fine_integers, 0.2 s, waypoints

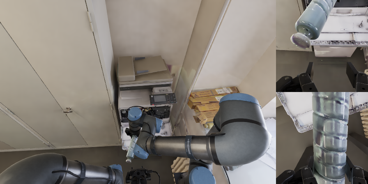R 297 15 91, 0 0 -100, -30 -95 0, 49. L 102 11 79, 71 4 -71, 5 -100 0, 57. Camera -106 16 983, 69 -3 -72, -5 -100 0
29697,1484,9058,-31036,4735,-37,4930,10156,1112,7917,-28816,-792,-11982,5723

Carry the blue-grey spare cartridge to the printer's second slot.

30307,2040,4472,-31377,1484,-29,905,10159,1117,7910,-28820,-767,-11964,5750
